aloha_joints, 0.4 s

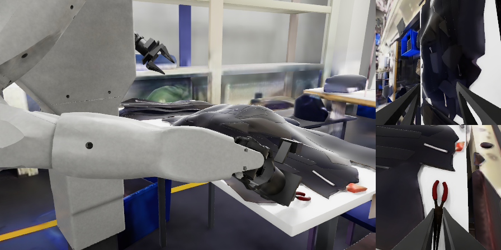R joints 40 -4 -34 113 -5 -25 30, 295 -482 31, 78 -2 -63, -2 -100 1, 14. L joints -12 48 -3 -135 -23 7 56, 425 164 289, 50 -61 -62, -69 14 -71, 60. Camera -253 -776 359, 62 74 -26, 77 -64 0
[-0.213, 0.845, -0.055, -2.364, -0.398, 0.126, 0.978, 0.67, 0.700, -0.066, -0.587, 1.976, -0.083, -0.437, 0.522, 0.16]

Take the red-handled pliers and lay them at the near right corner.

[-0.213, 0.845, -0.055, -2.364, -0.398, 0.126, 0.978, 0.68, 0.692, -0.071, -0.578, 1.946, -0.083, -0.425, 0.525, 0.00]
